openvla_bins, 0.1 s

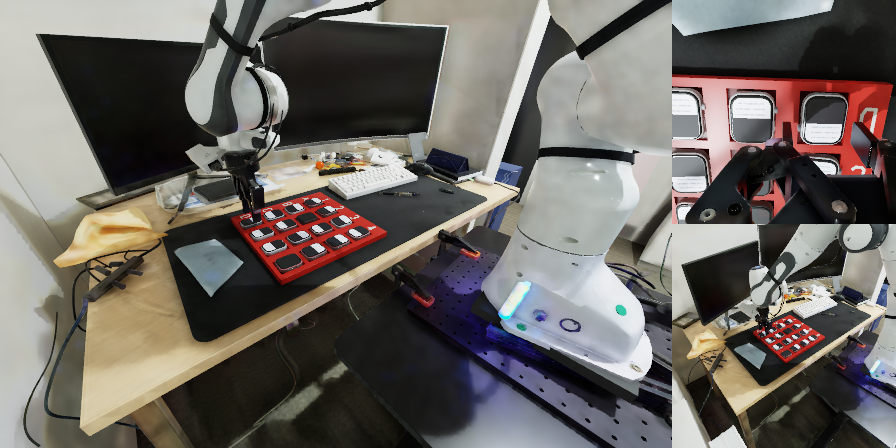R -215 -26 671, 0 87 50, -62 -39 68, 56. Camera 368, 1 -86 -52

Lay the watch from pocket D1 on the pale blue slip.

128 129 129 128 127 128 163
